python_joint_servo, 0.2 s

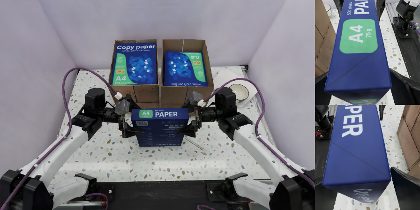R joints 17 69 47 -6 -69 -25, 235 -69 230, 3 98 -17, 100 -4 -4, 86. L joints -17 70 47 -6 71 28, 232 68 234, -1 -99 -16, -100 1 -1, 86. Camera -80 -1 851, 54 1 -84, 0 -100 -2
right.servo_j([0.289, 1.211, 0.823, -0.111, -1.204, -0.432])
right.gripper.move(0.086)
left.servo_j([-0.295, 1.215, 0.829, -0.111, 1.240, 0.493])
left.gripper.move(0.086)

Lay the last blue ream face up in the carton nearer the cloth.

right.servo_j([0.347, 1.274, 0.995, -0.504, -1.099, -0.716])
right.gripper.move(0.047)
left.servo_j([-0.334, 1.231, 0.895, -0.316, 1.148, 0.604])
left.gripper.move(0.047)
